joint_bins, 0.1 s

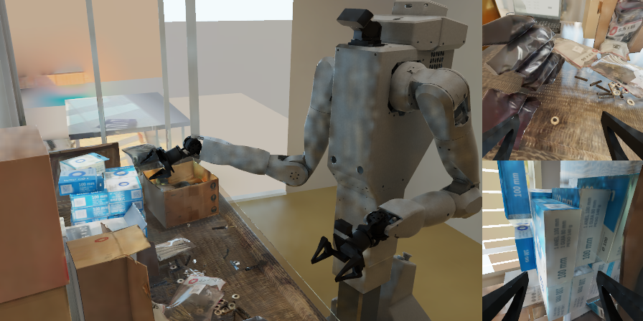R joints -7 -10 -40 92 -101 -30 -37, 596 -622 227, 91 -16 -38, -37 5 -93, 75. L joints -31 3 2 -126 5 26 1, 444 234 185, 93 -3 -36, -2 -100 3, 89. Torso joints -172. Base. Head -24 52. Camera 1202 946 867, -53 -78 -34, -83 56 0

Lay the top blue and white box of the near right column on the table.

126 128 128 126 128 129 129 219 128 128 128 128 128 128 128 253 128 128 128 128 128 128
